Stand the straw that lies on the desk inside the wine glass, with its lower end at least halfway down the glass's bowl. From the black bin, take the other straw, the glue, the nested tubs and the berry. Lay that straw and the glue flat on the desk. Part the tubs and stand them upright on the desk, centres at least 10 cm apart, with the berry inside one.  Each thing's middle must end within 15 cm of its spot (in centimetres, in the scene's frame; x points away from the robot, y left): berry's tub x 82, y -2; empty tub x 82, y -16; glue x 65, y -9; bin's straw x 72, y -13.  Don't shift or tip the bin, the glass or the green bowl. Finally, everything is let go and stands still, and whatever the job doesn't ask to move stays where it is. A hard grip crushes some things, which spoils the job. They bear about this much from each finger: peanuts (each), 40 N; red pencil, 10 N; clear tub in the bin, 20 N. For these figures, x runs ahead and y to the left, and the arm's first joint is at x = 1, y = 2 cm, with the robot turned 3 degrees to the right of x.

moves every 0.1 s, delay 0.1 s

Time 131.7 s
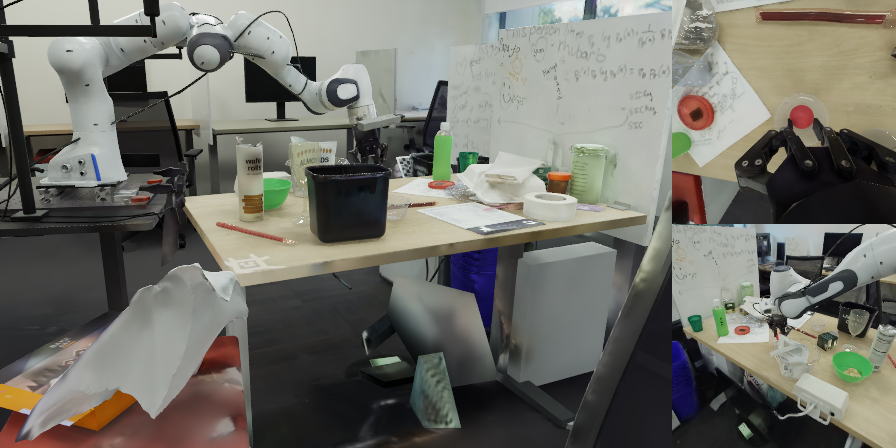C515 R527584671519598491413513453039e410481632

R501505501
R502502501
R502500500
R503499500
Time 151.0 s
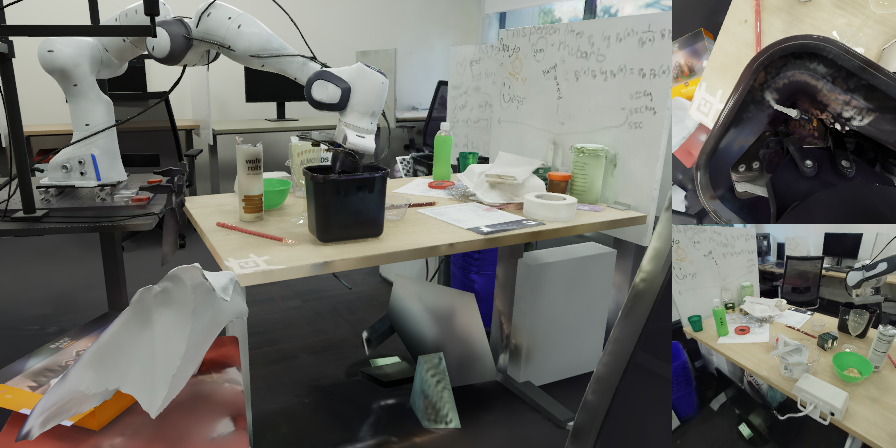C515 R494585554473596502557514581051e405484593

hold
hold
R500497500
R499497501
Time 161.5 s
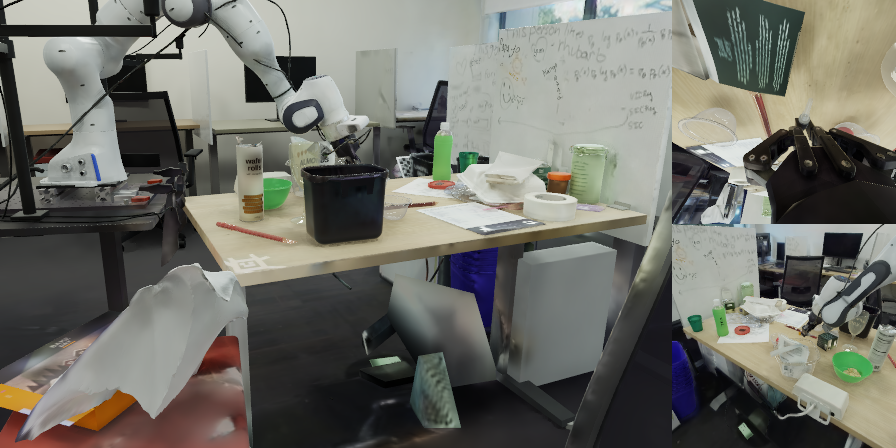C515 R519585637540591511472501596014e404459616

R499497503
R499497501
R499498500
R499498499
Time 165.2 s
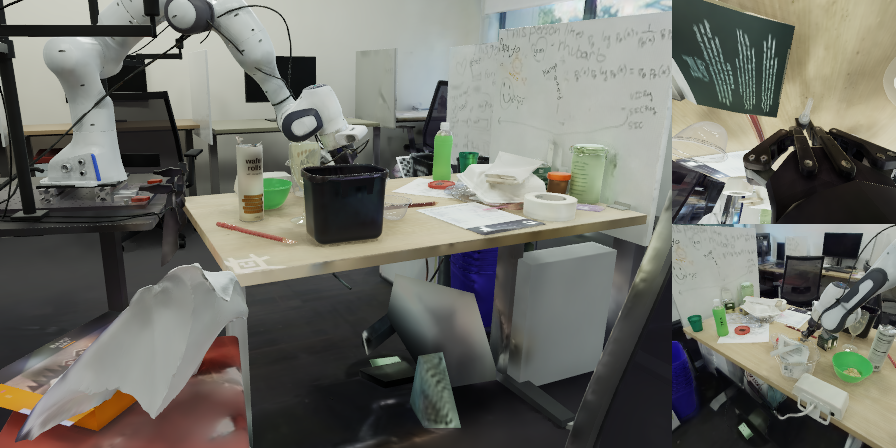C515 R517592638538592512472499596014e406463616

R514507502500499496490
R512507502499499497490
R508506501
R505503500
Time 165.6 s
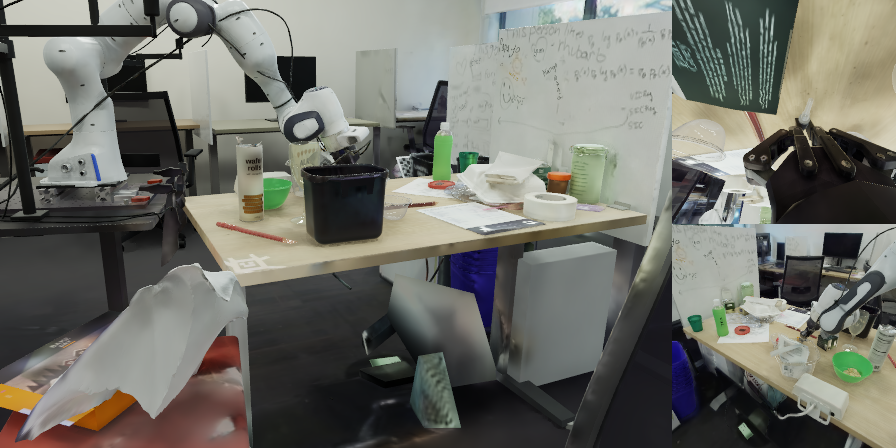C515 R520593638540591512472499596014e406465616

R503501499
R502500499
hold
hold
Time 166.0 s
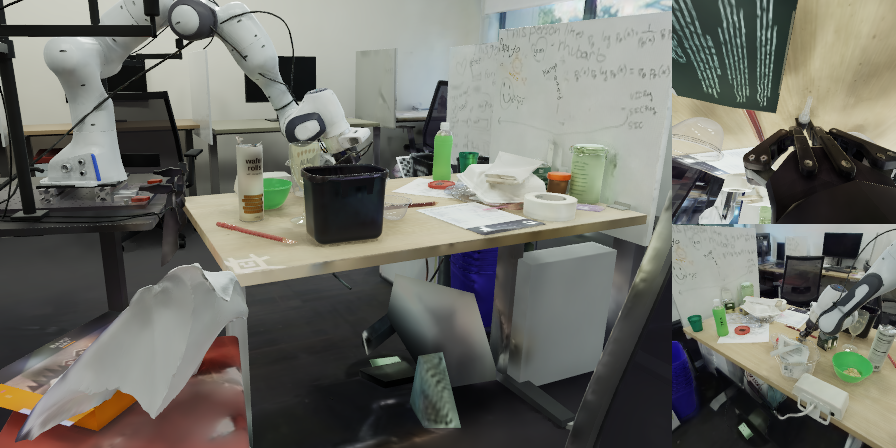C515 R521593639541591512471500596014e407467617

hold
hold
hold
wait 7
R499500499501501500522
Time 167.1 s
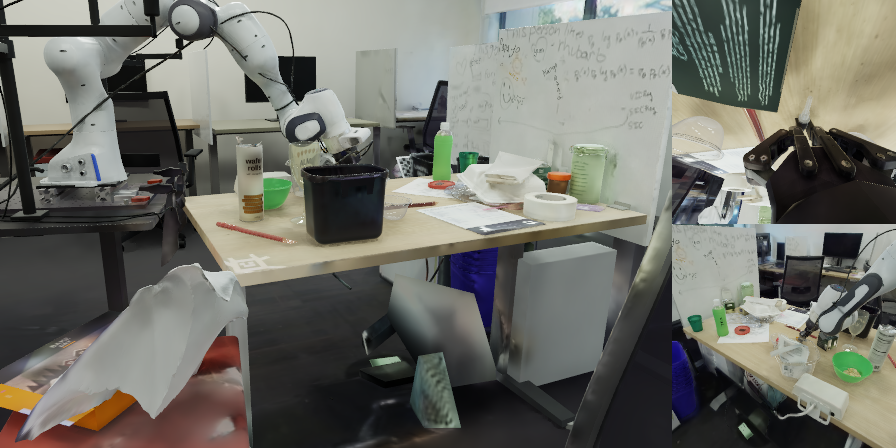C515 R521594638541591512471501596014e407467617

R499500500501501500522
R499500500501500500521
R499500501501500500519
R499500501501500500509
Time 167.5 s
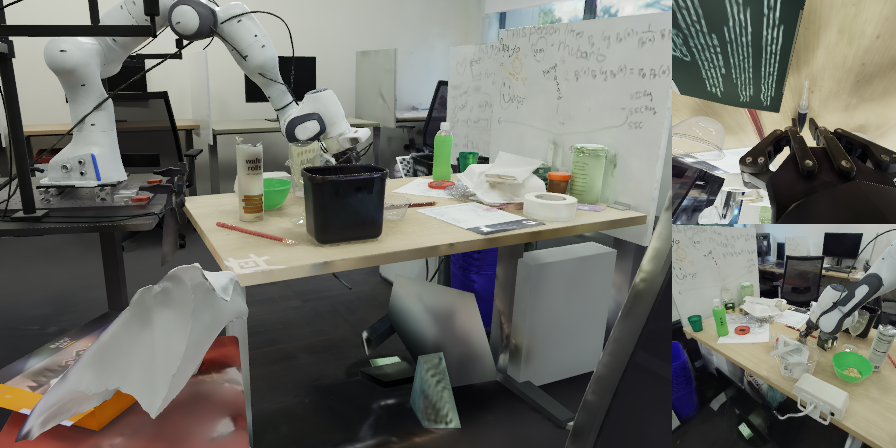C515 R521594638541591511471501596034e407467617

hold
R499500501
R499500502
R499500502
R499500502
R499500502
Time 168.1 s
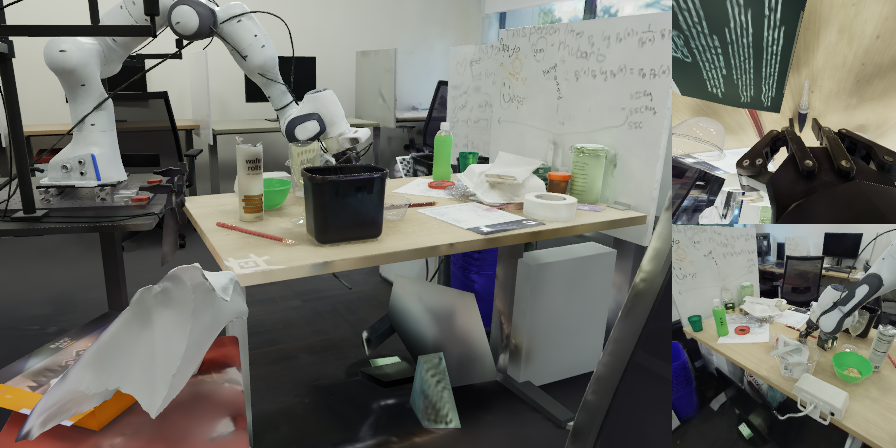C515 R521594638541591512471500596035e407467616

hold
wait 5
R498492499
R495484499
R493470498
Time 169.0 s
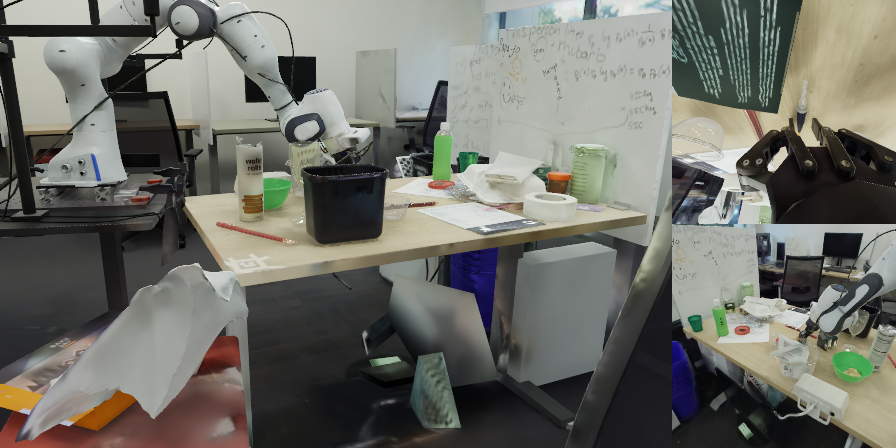C515 R521593638541590513471500596035e406465616

R490456497
R487435492499504504500
R483420488500508507500
R479408484500512511500
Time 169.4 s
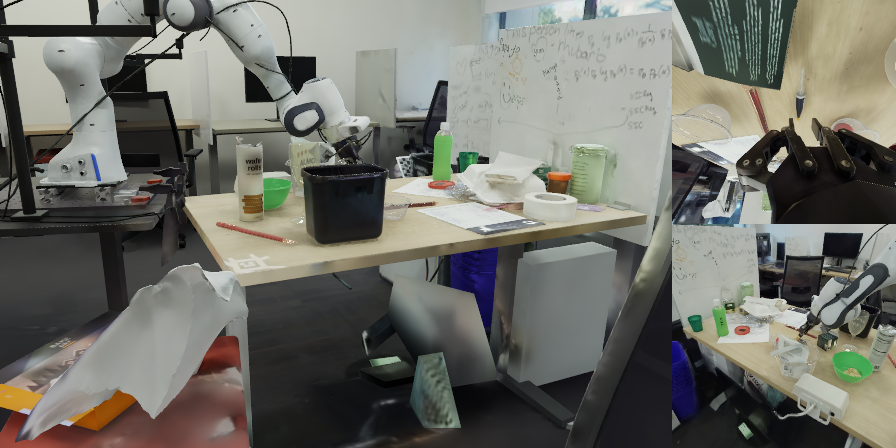C515 R522580637542590513473499596035e402457615

R476402482500515513500
R469404475501518514500
R464408470501520515500
R454424455501522516491
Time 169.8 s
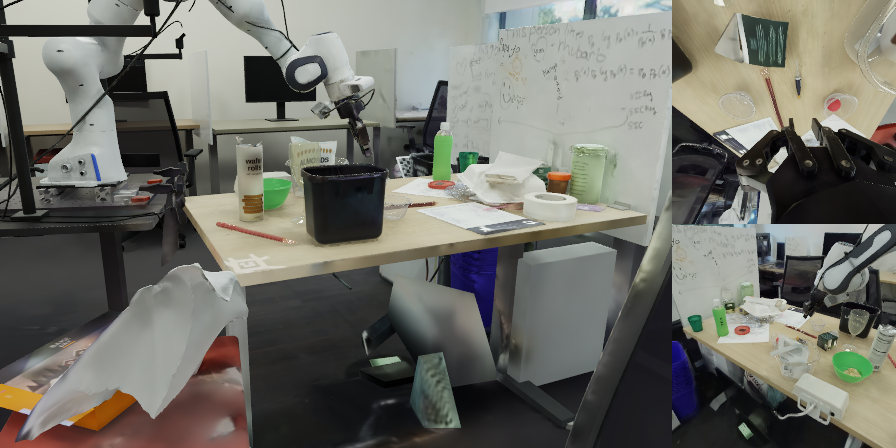C515 R519552631534594509487495599035e392441615

R447437443502523516491
R440458431502523515494
R435473423501523515500
R432485421501522515500
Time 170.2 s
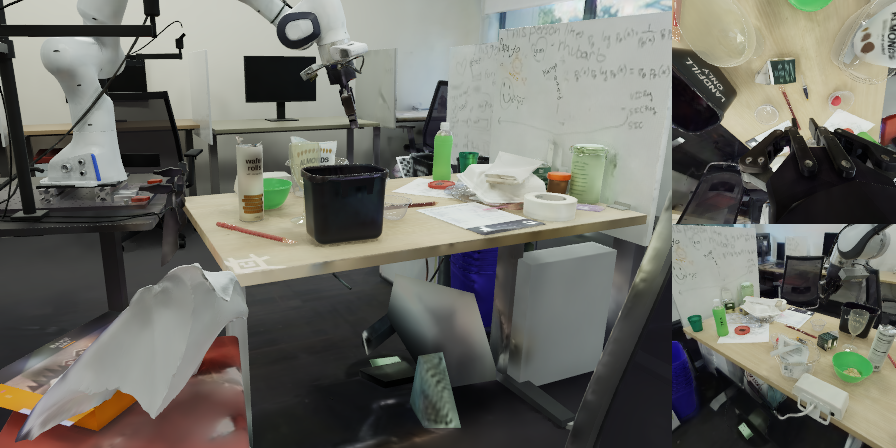C515 R506536613522597506507492599026e381430612

R431489422501522515500
R432489424501522514500
R432488426501522514500
R433487427501522513500
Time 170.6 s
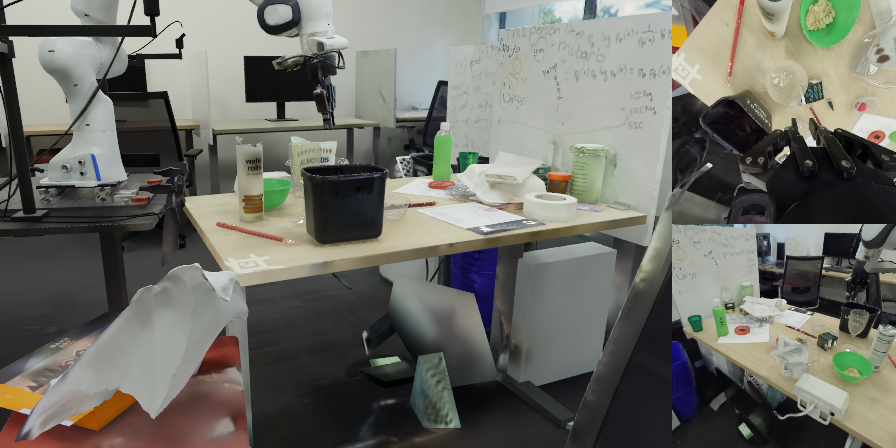C515 R489534588510599504526493596026e374425608

R433486427501522513500
R434492428501523514500
R435499429502524515500
R445520441502520512500
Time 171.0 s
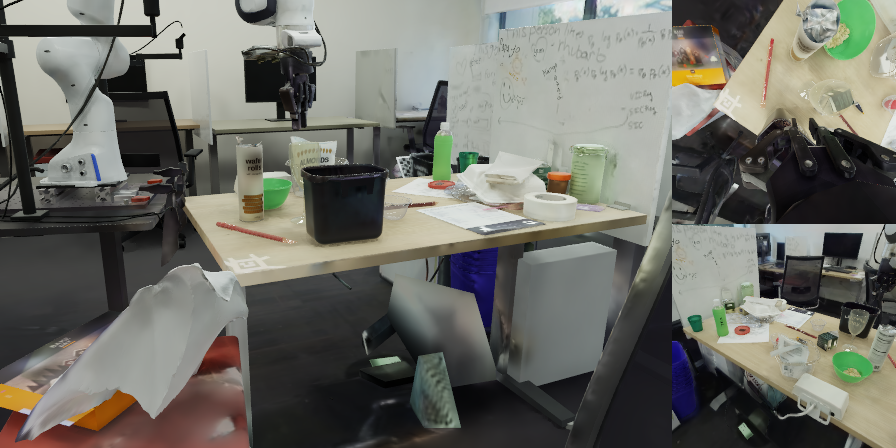C515 R471534564499600505545496589026e370423603

R456539451501516510500
R471560470500512507500
R483574484500508506500
R492573492499506504500
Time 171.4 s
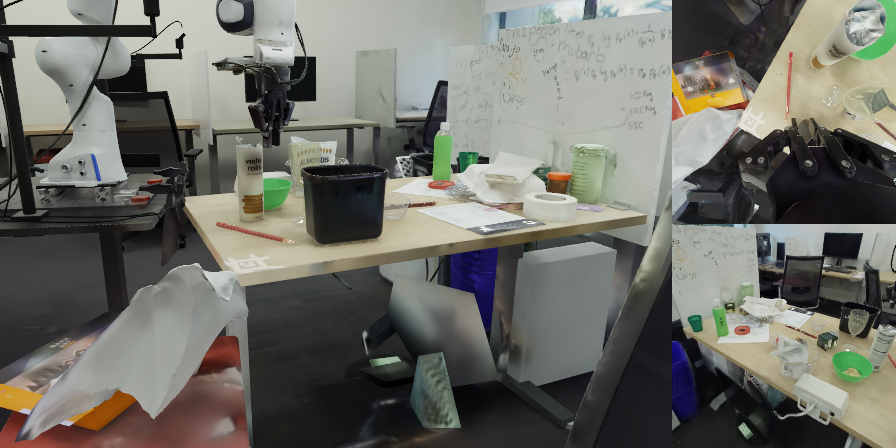C515 R460547552492599508554498584026e372426598

R495567494499506503500e529525490
R497550493498505502500e523520494
R498535493498505502500
R499517495497504501500
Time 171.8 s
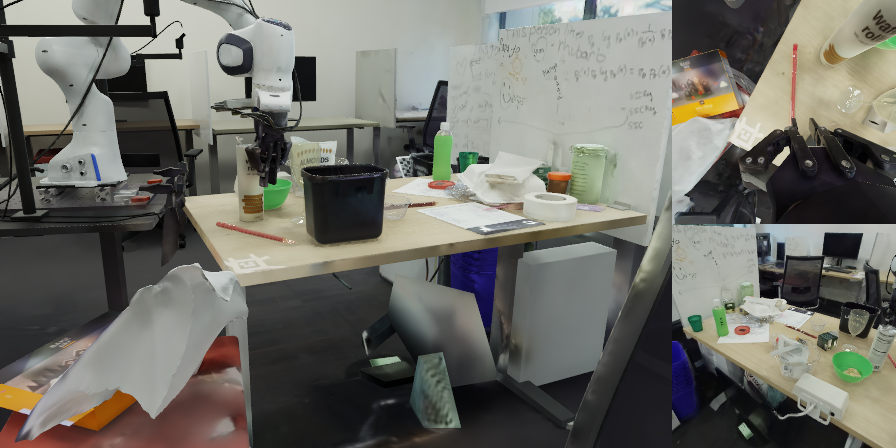C515 R458567551490599509556498583026e378432595

R499505496497503501500
R499498496498503501500
R499496496498503501500
R498496496498503501500
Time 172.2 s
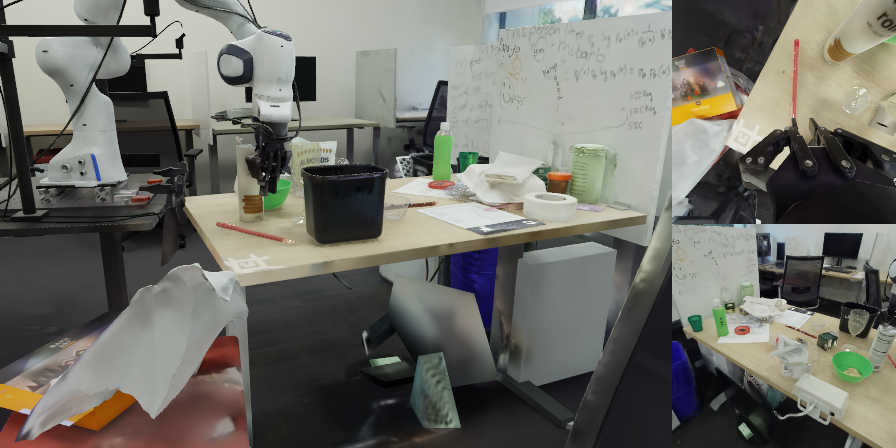C515 R458569551491599509556498583026e380434594

R498496496498503501500
R498496496498503501500
R499496497498503501500
R500496498498503501500
R500496499
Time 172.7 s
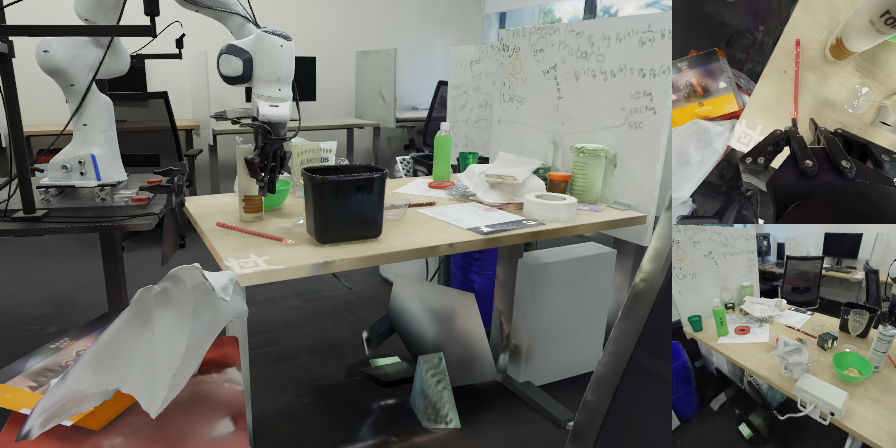C515 R458569550490599507558500581026e380434595

R500496499
R499497499
R498499499
R498500500
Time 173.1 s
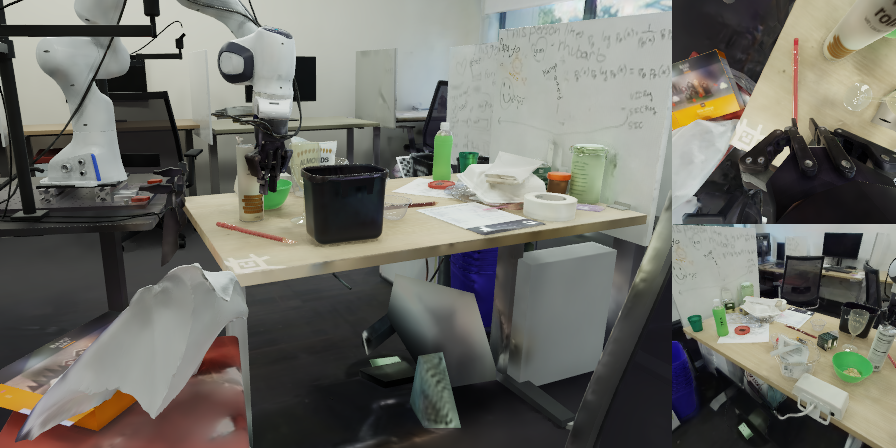C515 R458568550491599507559500581026e380434595

R498500500
R498501500
R498501500
R498501500
R498501500
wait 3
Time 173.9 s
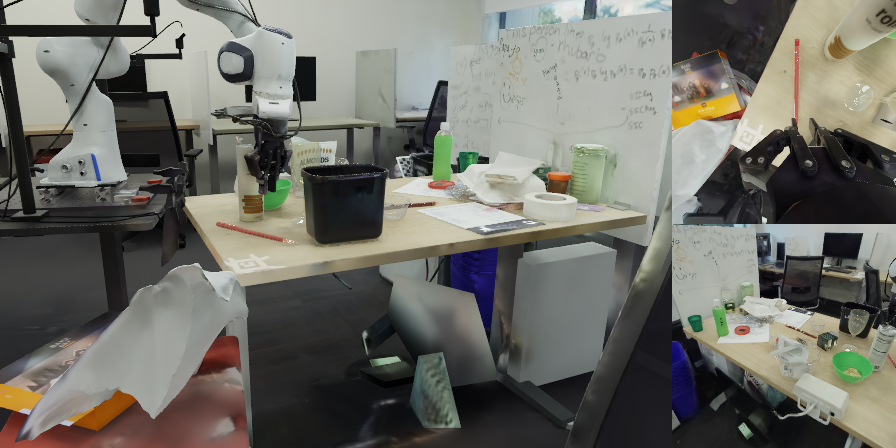C515 R458568550490599506559501581026e380434595

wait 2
R500514501
R500529502
R499542503500499500500
R501549502
R503541501
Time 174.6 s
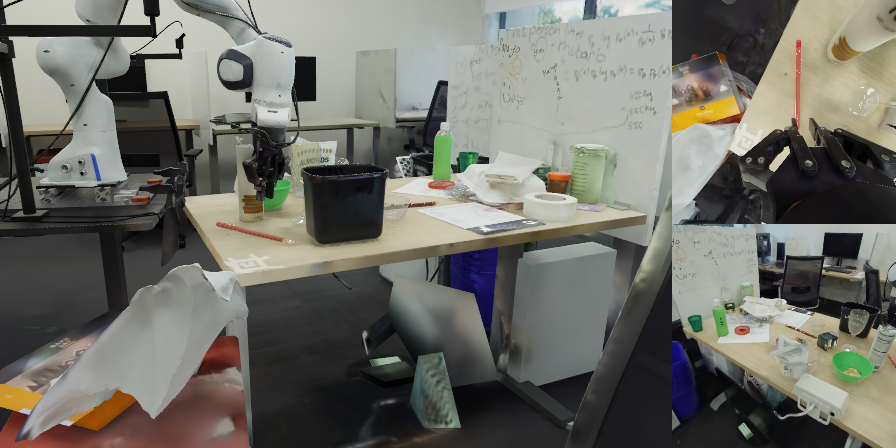C515 R456576551488599507559501581026e382436594

R505536501
R506530500
R507526500500499497500
R507523499500499497500
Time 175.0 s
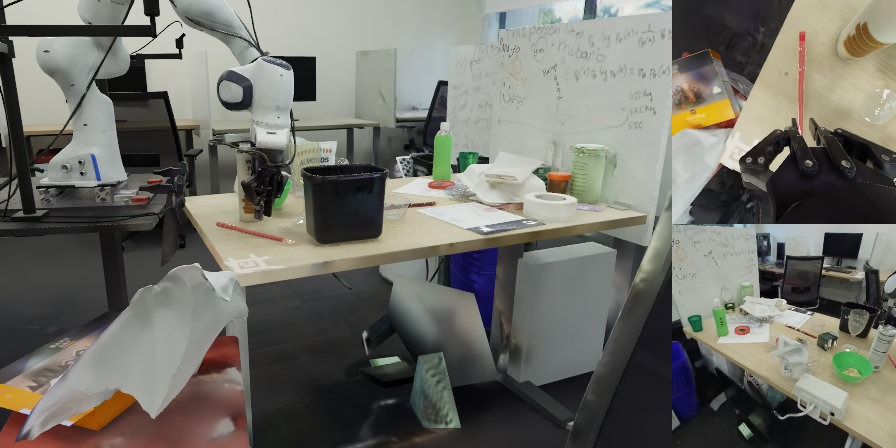C515 R454585552487599507559502581026e386441592

R507521499500499497500
R508518499500499497500
R508516498
R508516498
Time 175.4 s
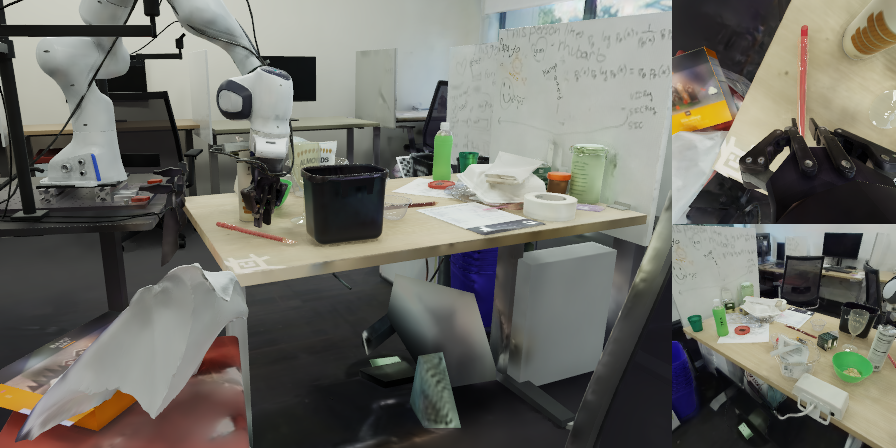C515 R454589553487599507558502581026e387443592

R508515498
R509514498
R508512498
R508509499
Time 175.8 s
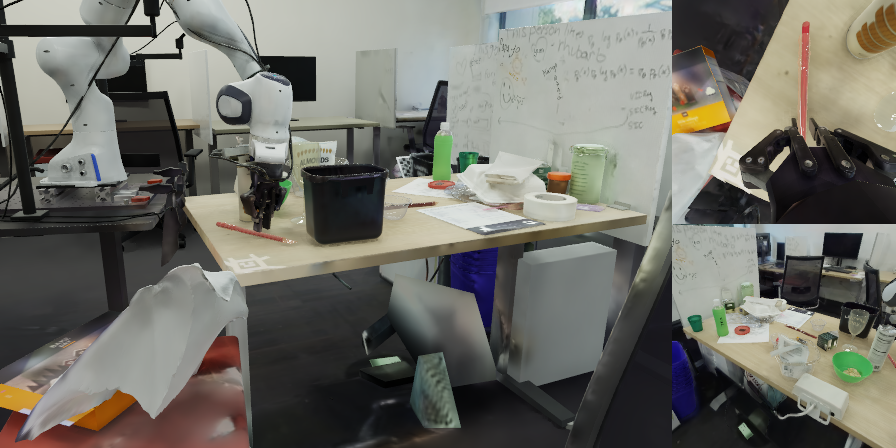C515 R453592553487599507558502581026e388444591

R508507498
R508506498
R508506498
R508506498
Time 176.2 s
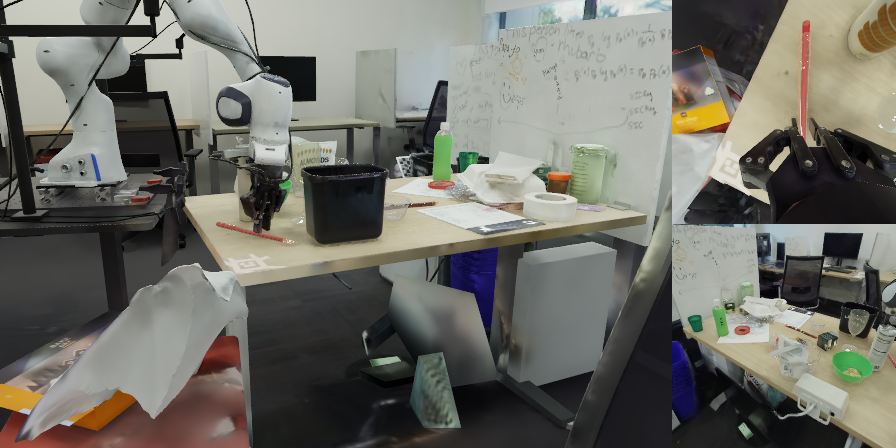C515 R454592553488599507558502581026e388445591

R507505498
R505504498
R504502498
R502501499
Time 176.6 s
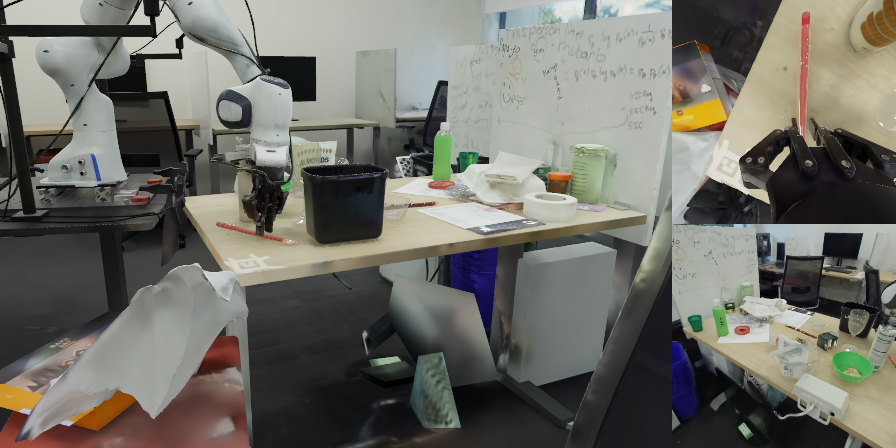C515 R455593552490599507558501581026e389446590

hold
hold
R501499502
hold
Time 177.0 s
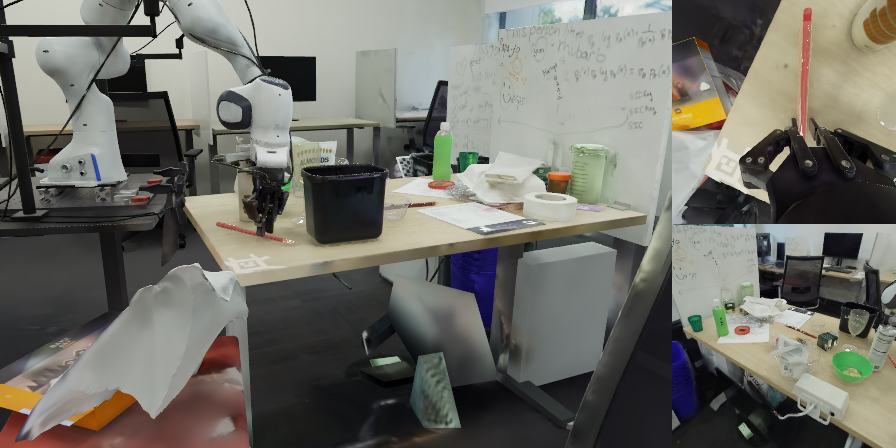C515 R455594552490599507558500582026e389446590

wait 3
R499502501
R499505501
R499506501
R499507501
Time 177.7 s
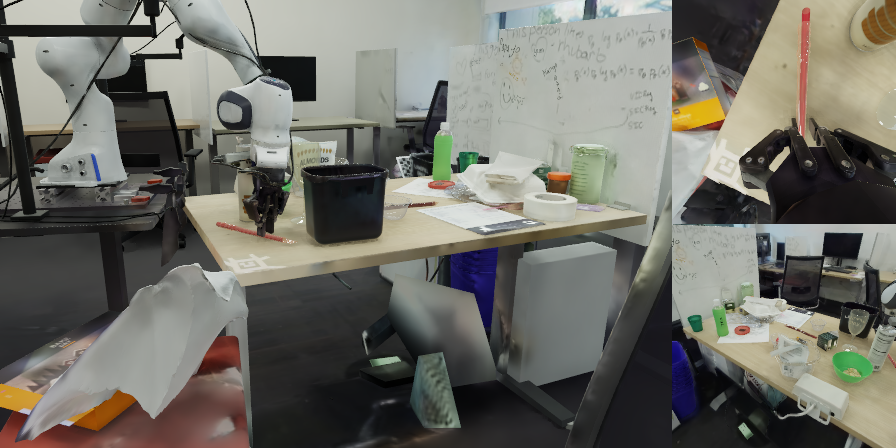C515 R455594553490599507558500582026e389446590

R500506501
R500506500
R500506500
R501506500
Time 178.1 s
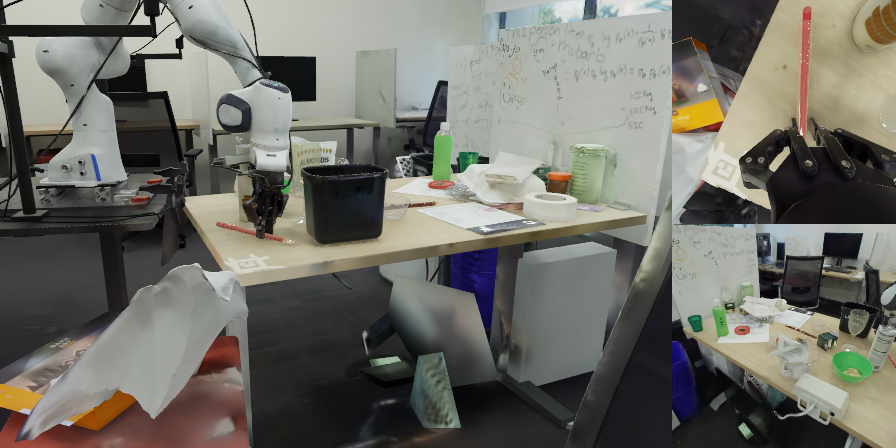C515 R455596553490599508558500582026e389447590

R501506500
R501505500
R501505500
R501505500
R501505500
R500500500
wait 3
R499499500500500500486
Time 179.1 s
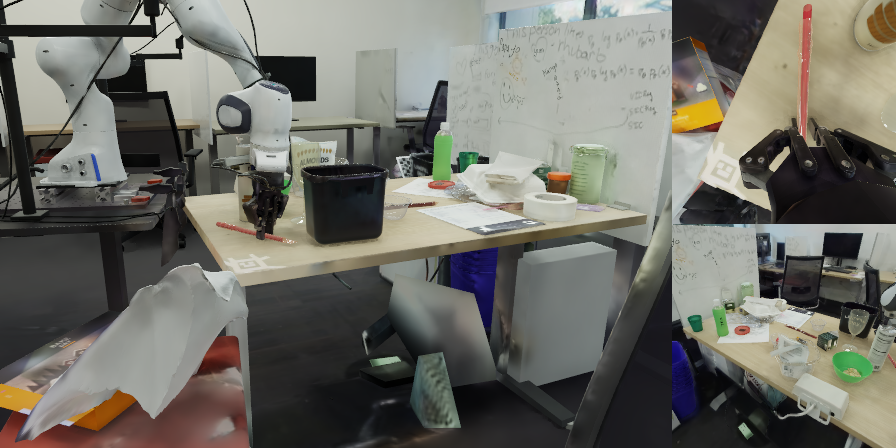C515 R455596553490599507558500582026e390447590

R499498500500500500486
R499498501500500500489
R499499501
R499499501
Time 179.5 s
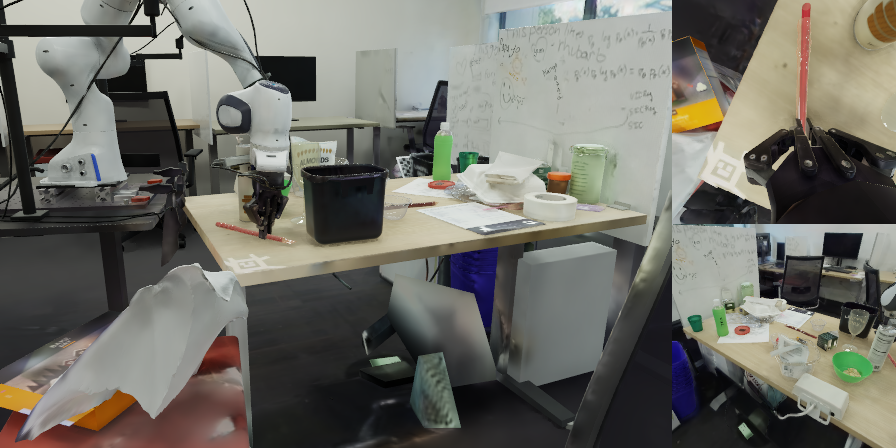C515 R455596553490599507558500582012e390447590

R499499501
R499499501
R499499501
R499499501
R499499501
R499499501
R499499501
R499499501
R499499501
R499499501
R499499501
R499499501
R499499501
R499499501
R499499501
R499499501
R499499501500500501507
R498499500500500501507
R498499500500500501505
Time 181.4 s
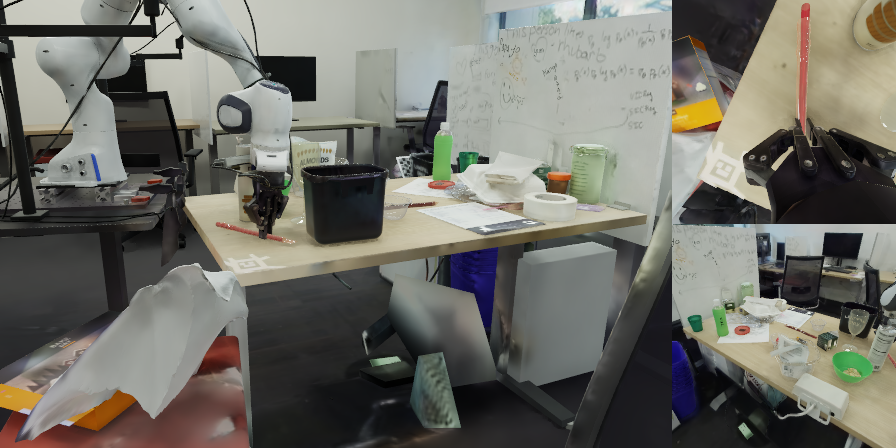C515 R456596553490599507558500582019e390447590

R497499498
R497499498
R497499498
R497499498
R497499498
R498499498
R499499499
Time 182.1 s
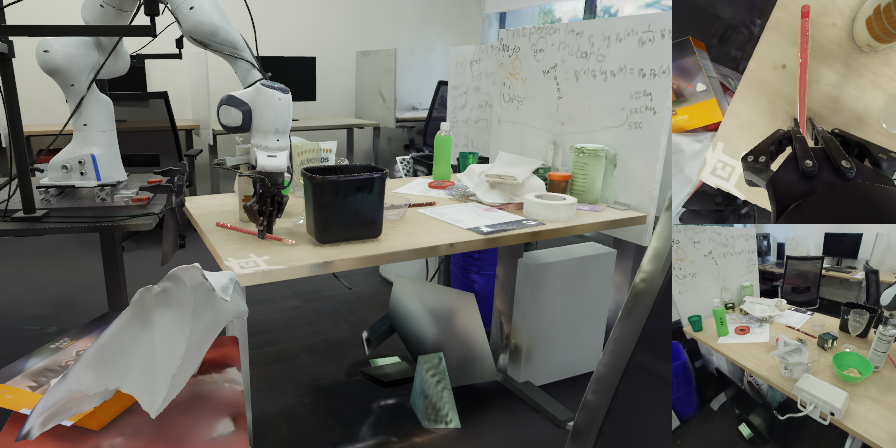C515 R455596553490599507558500582019e390447590

R500499499500500500493
R500499500500500500493
R500499500500500500493
hold
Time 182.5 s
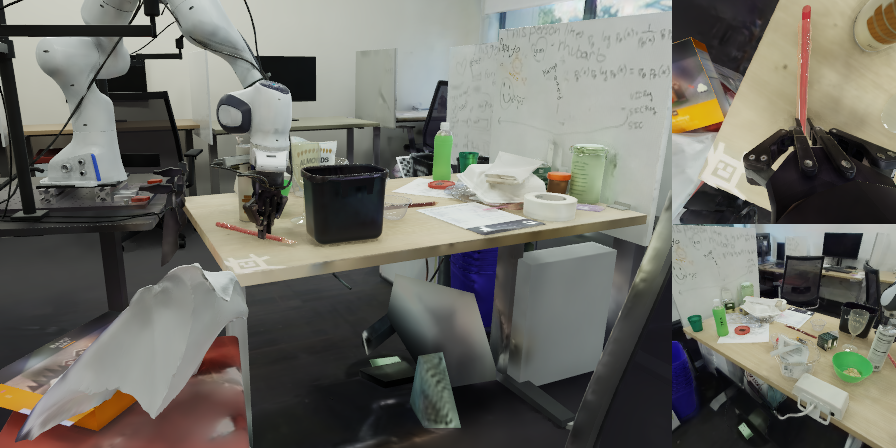C515 R455596553489599507558500582012e390447590

hold
hold
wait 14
R499500499500500500507
R499500499500500500507
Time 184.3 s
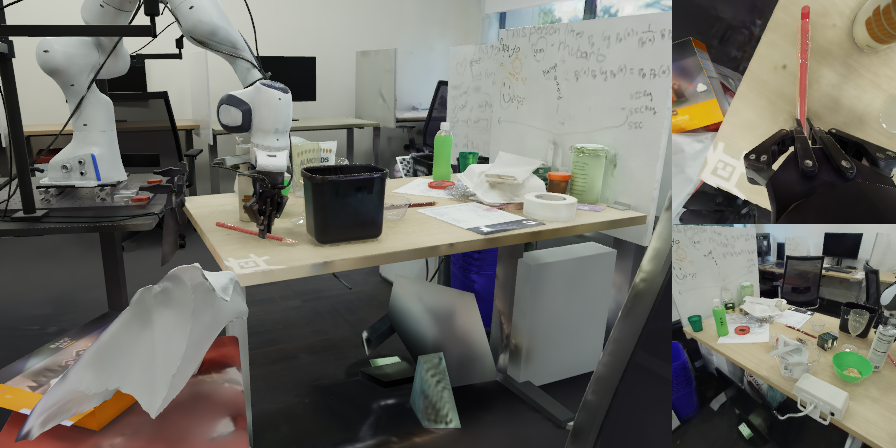C515 R455596553490599507558500582014e390447590

R499500499500500500505
hold
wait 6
R500500500500500500492
R500500500500500500492
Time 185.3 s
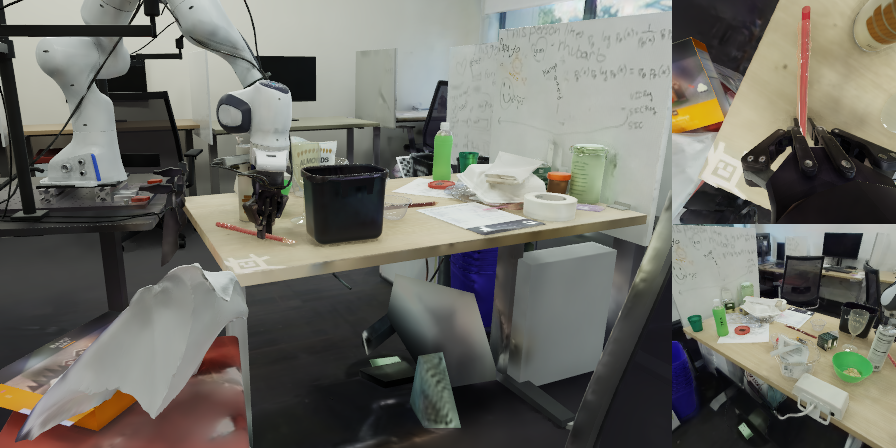C515 R455596553490599507558500582017e390447590

R500500500500500500495
hold
hold
hold
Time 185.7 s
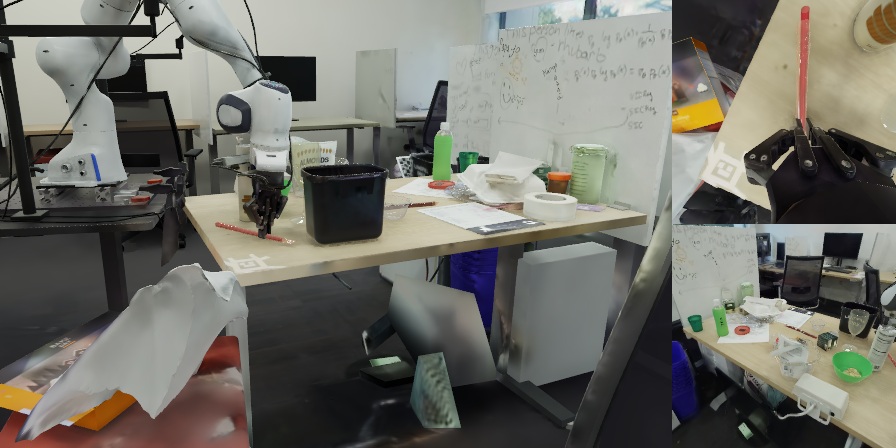C515 R455596553490599507558500582012e389447590

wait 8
R500500500500500500506
R500500500500500500506
hold
hold
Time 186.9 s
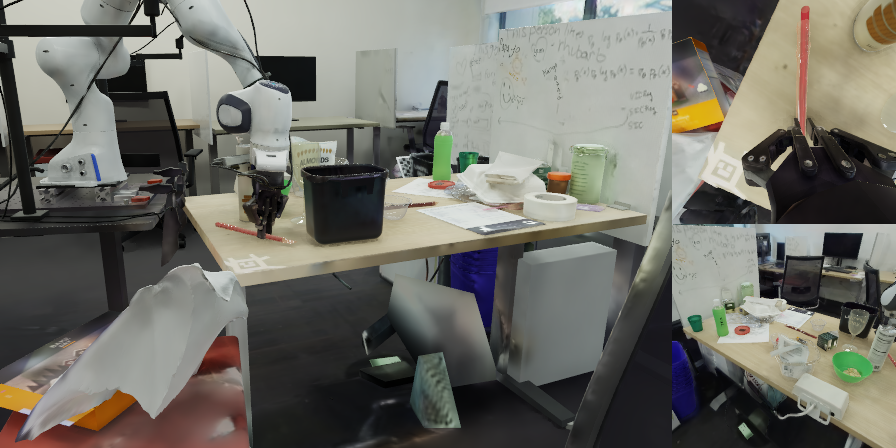C515 R455596553490599507558500582018e389447590

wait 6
R500500500500500500493
R500500500500500500493
R500500500500500500495
hold
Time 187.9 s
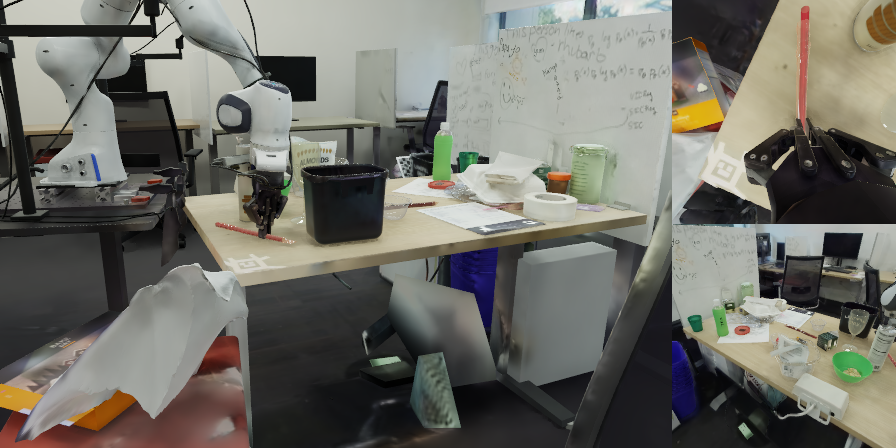C515 R455596553490599507558500582011e389447590

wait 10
R500492500
R500485500
R500473500
R499464500
R498455500
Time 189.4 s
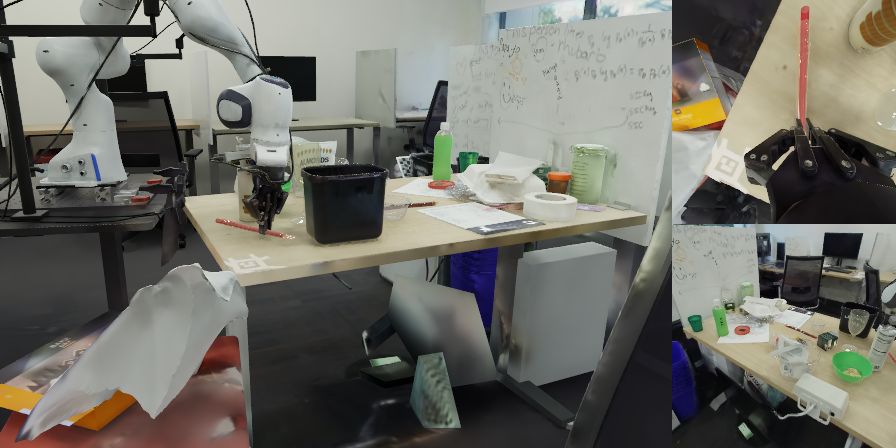C515 R456590552490599507558500582011e387444591

R497451500
R496464501
R496479501
R496493501
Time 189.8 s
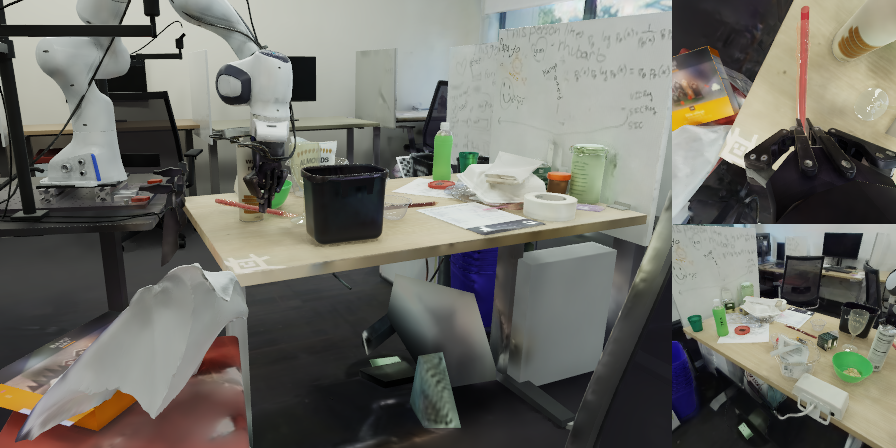C515 R456578552490599507558500582011e383438593

R496501501
R498503500
R499503499
R501502499
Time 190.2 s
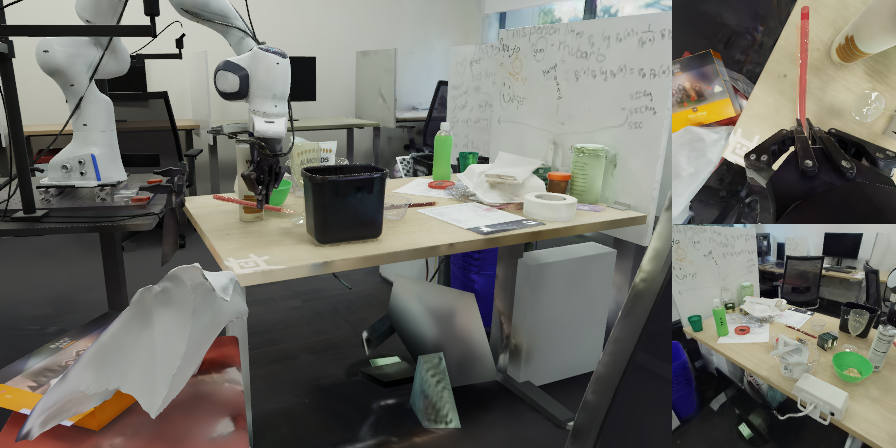C515 R454578553490599508558500582011e382436594

R501501498
R501501498
R501501498
R501501498
R501501498
R502501499
R502501499
R502501500
R502501500
R502501499
R502501499
R502501499
R502501499
R502501499
R502501500
R501501500
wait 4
R500487500
R500473499499501500500
R499447499498502499500
R495424501
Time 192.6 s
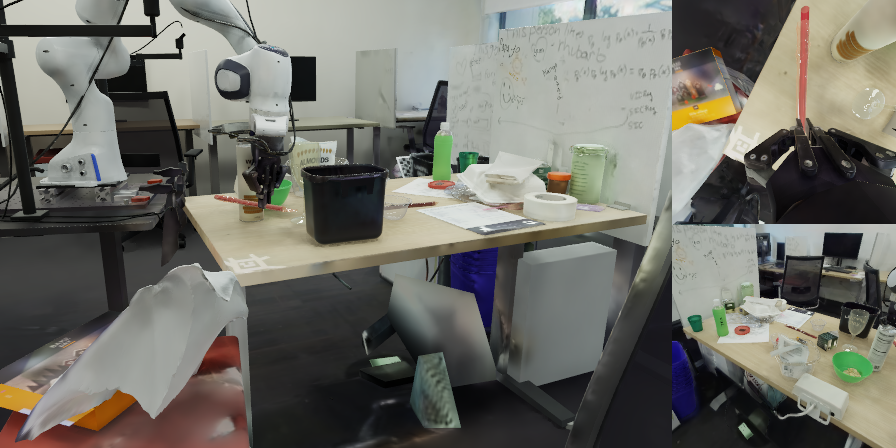C515 R456575551491599506558500581011e380434595

R492406503498503500500
R489397504498503501500
R488397507498503501500
R489400510498503501500
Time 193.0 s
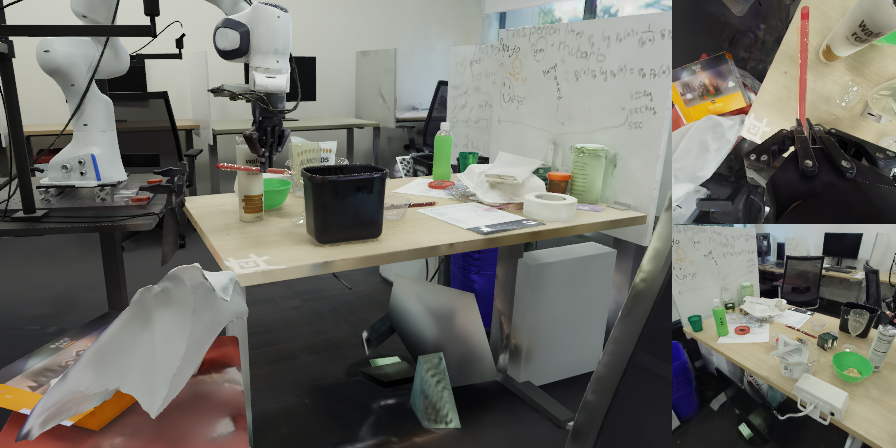C515 R458548550493600503560502580011e371426600

R491415511489509498500
R494429512481516495500
R495440516475521493500
R495446520472523491500
